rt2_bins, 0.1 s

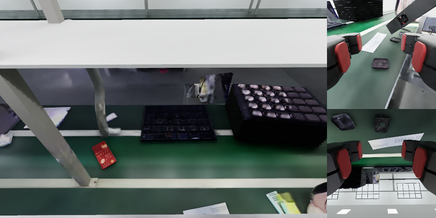R 234 -230 813, 76 0 -65, 2 100 2, 106. L 220 -58 811, 46 -86 -24, -89 -46 -4, 106. Base. Camera 133 0 1529, 74 0 -68, 0 -100 -1

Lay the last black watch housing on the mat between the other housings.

0 128 128 128 128 128 128 0 128 128 128 128 128 128 1 128 127 128
